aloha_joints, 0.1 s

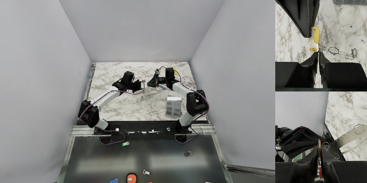R joints 16 96 59 9 -62 57, 327 -39 205, 16 96 -21, 10 -23 -97, 3. L joints -37 85 66 -20 31 43, 296 11 190, 24 -81 -54, -95 -8 -30, 2. Camera -169 50 952, 50 -1 -87, -1 -100 0
[-0.640, 1.475, 1.150, -0.345, 0.549, 0.746, 0.02, 0.279, 1.676, 1.037, 0.162, -1.088, 0.994, 0.04]

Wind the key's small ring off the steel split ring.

[-0.670, 1.535, 1.202, -0.342, 0.530, 0.730, 0.00, 0.228, 1.677, 1.021, 0.172, -1.150, 0.970, 0.00]
